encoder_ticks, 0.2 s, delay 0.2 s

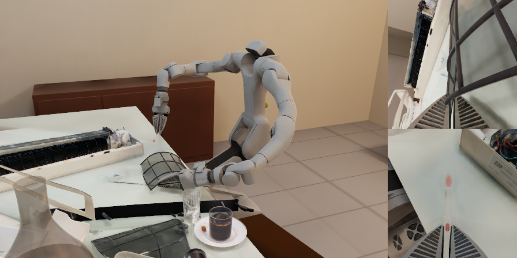R joints -56 -74 -30 -123 24 -66 57, 473 -259 53, 21 30 -93, 86 -50 3, 10. L joints 74 52 14 -56 39 -56 -1, 615 309 32, 74 -61 -30, -37 0 -93, 5. Camera 963 1684 803, -32 -88 -34, -94 34 0
1414,1212,1709,648,2326,1294,2692,10,2891,2636,2205,1410,2489,1416,2041,5

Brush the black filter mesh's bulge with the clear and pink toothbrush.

1438,1212,1696,625,2314,1283,2704,0,2891,2636,2205,1410,2489,1416,2041,0
